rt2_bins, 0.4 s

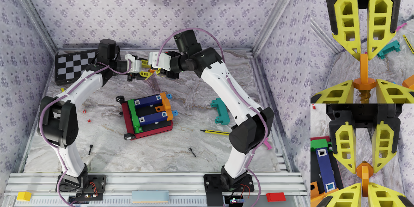R 374 -16 290, 36 64 -68, 90 -6 43, 6. L 387 18 266, 4 -98 -19, -90 5 -43, 21. Camera -170 -2 953, 50 0 -86, 0 -100 0

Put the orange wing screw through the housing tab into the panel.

0 128 128 128 128 128 128 255 128 128 128 128 130 128 222
